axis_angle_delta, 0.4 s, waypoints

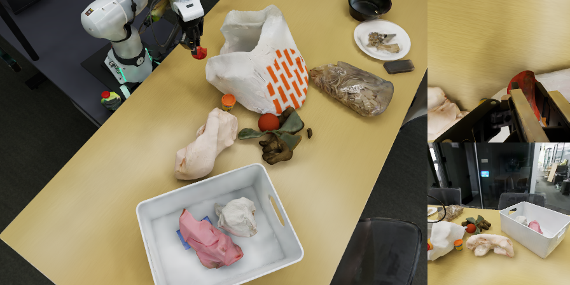R 290 92 169, 18 1 -98, -30 95 -5, 22. Camera 859 -461 1012, -30 34 -89, 75 66 0

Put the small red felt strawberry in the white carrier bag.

position: -2.3 7.2 -4.4; rotation: -0.64 0.31 0.70 7.0; gripper: 0.0
